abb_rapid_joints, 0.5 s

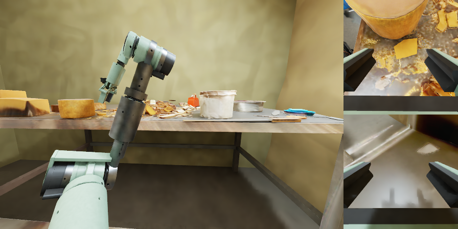R joints 109 -88 -67 -82 13 52 -8, 743 -420 -652, 77 1 -64, -1 -100 -3, 75. L joints -73 86 -14 68 6 110 -79, 243 684 68, -36 25 -90, 57 82 0, 73. Torso joints 0. Base. Head 46 10. Camera 72 29 97, 69 70 -15, 71 -70 0
T_ROB_R: MoveAbsJ [108.9,-88.1,-67.2,-81.5,13.2,51.6,-7.7], vmax, fine, tool0;
T_ROB_R: g_MoveTo 75.4;
T_ROB_L: MoveAbsJ [-73.0,85.8,-14.3,68.0,5.8,109.6,-79.3], vmax, fine, tool0;
T_ROB_L: g_MoveTo 72.6;
Set_torso [0.0];
Set_base [0.0,0.0,0.0];
Set_head [46.0,10.0];

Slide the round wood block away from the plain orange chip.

T_ROB_L: MoveAbsJ [-72.4,86.5,-12.5,69.7,5.5,109.4,-80.1], vmax, fine, tool0;
T_ROB_L: g_MoveTo 75.4;
Set_head [45.9,10.0];
